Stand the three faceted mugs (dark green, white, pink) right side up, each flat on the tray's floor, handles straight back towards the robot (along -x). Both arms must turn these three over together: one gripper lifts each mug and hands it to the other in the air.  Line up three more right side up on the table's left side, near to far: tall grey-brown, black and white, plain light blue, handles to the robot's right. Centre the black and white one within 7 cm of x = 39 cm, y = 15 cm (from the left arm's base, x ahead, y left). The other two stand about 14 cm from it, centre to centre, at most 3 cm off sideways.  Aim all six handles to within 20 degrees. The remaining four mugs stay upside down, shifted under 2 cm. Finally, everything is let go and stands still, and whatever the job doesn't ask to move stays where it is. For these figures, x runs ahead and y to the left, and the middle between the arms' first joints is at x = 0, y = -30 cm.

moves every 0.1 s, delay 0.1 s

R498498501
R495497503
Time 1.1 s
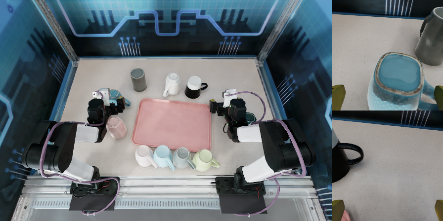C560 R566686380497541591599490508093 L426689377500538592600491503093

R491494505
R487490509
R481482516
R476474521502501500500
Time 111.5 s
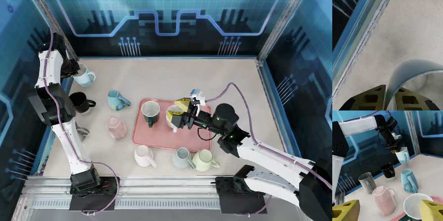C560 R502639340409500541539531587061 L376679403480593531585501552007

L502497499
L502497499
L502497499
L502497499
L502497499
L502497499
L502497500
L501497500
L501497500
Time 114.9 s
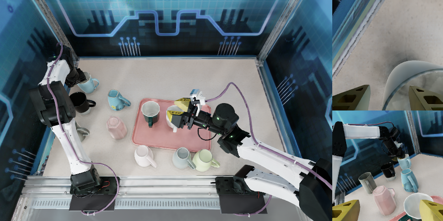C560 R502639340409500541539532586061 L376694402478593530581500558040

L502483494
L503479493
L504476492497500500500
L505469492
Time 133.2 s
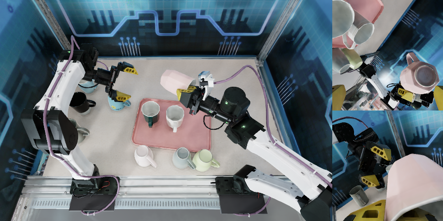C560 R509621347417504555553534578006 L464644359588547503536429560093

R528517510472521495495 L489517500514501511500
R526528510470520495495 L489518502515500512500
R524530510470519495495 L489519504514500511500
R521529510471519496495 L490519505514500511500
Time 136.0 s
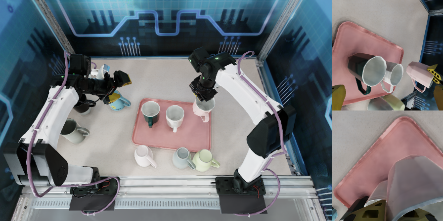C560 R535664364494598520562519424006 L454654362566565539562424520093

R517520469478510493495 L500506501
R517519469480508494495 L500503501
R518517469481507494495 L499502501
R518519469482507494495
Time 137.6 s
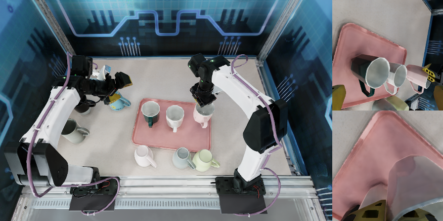C560 R537673361498600508554508416006 L454655363565566539565426518093

R509499482492500496495
R507499486494500497495
R505499489495499498495
R503498493497499499495
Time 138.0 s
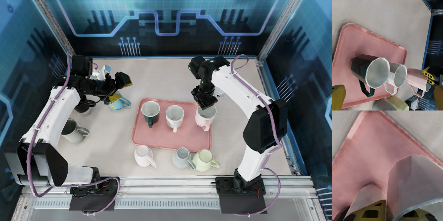C560 R539673358500600502554501416006 L454655363565566539565426518093

R502499496
hold
hold
hold
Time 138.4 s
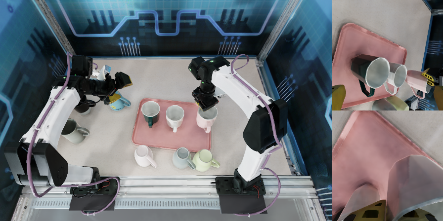C560 R540673356502600500554499416006 L454655363565566539565426518093

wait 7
R496504502
R493509504
R484516508501498500495
R475523512
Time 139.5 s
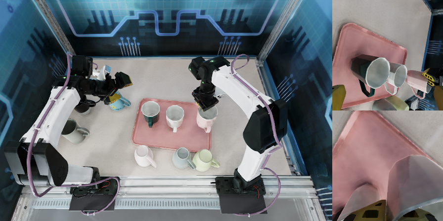C560 R540673356502600499554499416006 L454655363565566539565426518093

R473531513501497500495
R474533514502498501495
R482529513504500502495
R489527509504501502495
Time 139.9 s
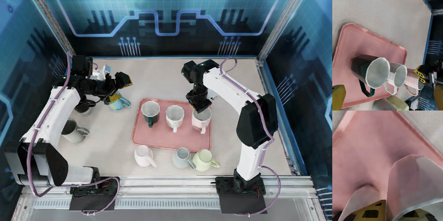C560 R534682358502600498558497418006 L454655363565566539564426518093

R491524507503502501495
R491520507503502501495
R491514508503502501495
R492511507503501501495
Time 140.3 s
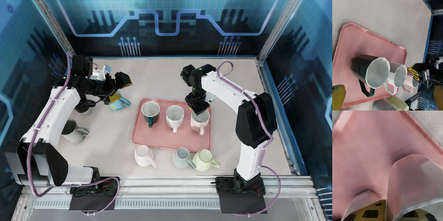C560 R534686359502600498557497418006 L454655363565566539564426519093

R492509505
R493509504
R493508503501501500535
R494508503501501500535
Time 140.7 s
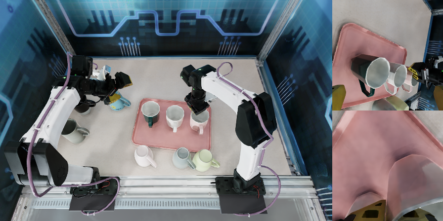C560 R534687359502600499557498418012 L454655363565566539564426519093

R494508503501501500523
R496507504
R498506503
R500504502
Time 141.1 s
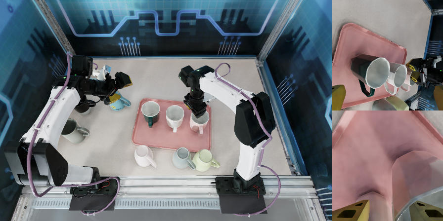C560 R532688360501600500557499418040 L454655363565566539564426519093

R500498500
R501494500
R501488500
R501482500
R501476500
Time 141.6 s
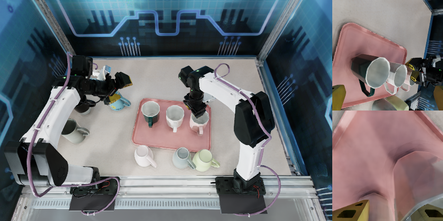C560 R532689360501600500557500418040 L454655363565566539564426519093

R502472498
R504466496
R505461494
R511449493501502500500
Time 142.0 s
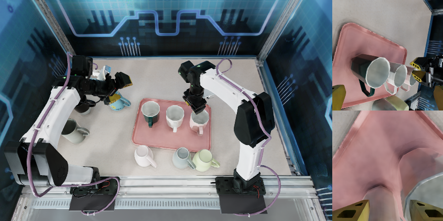C560 R531682362499600503556503417040 L454655363565566539564426519093

R518443492503504502500
R530454495506507503500
R536460500510510505500
R534469501510509505500
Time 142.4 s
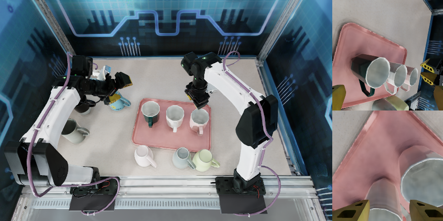C560 R534671363497600506553507416040 L454655363565566539564426519093

R527481504510508505540
R519489508510506505540
R516492510510506505533
R515489511511505505514
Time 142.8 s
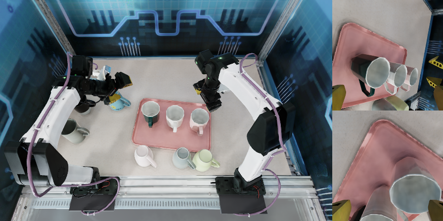C560 R543669362496599511546512412083 L454655363565566539564426519093

R511485510511504505507
R509484509511503505500
R509485509510503505500
R510486508510503504500
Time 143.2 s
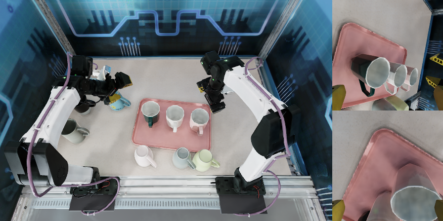C560 R546670363495599515542516411093 L454655363565566539564426519093

R510486508509503504500
R507485507509502504500
R505484506508502504500
R503484505507501503500
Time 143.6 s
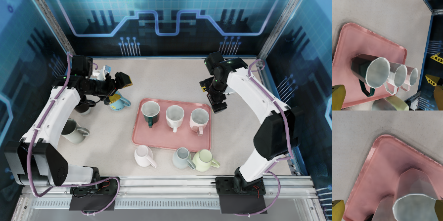C560 R548671365494598518539519410093 L454655363565566539564426519093

R502484504506501503500
R502484503506501503500
R502484503506501503500
R502485502505500503500
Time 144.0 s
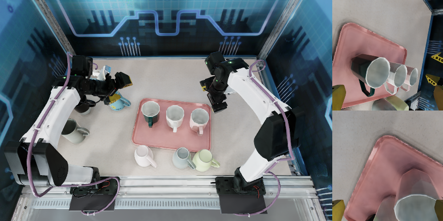C560 R549670365493598520538521410093 L454655363565566539564426519093

R501490502504500502500
R500496501
hold
hold
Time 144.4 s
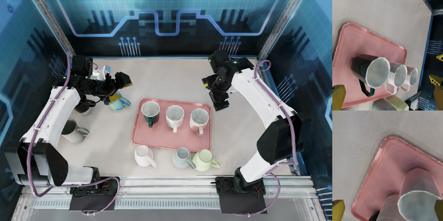C560 R549667365492597525537526411093 L454655363565566539564426519093

hold
hold
hold
hold
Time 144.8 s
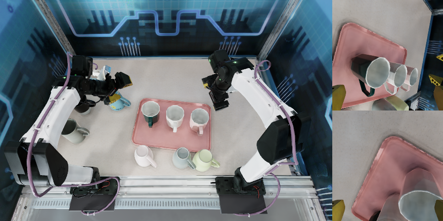C560 R549667366492596525537526411093 L454655363565566539564426519093

hold
hold
hold
hold
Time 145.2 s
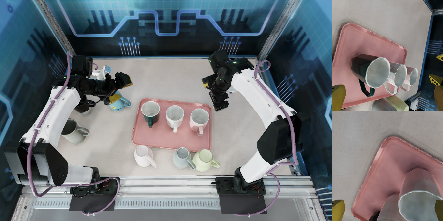C560 R549667365492597525537526411093 L454655363565566539564426519093

hold
hold
hold
hold
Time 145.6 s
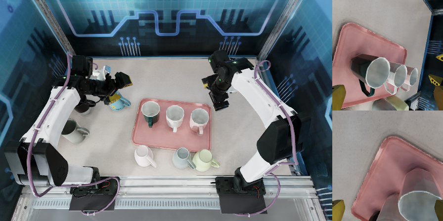C560 R549667365492597525537526411093 L454655363565566539564426519093

done
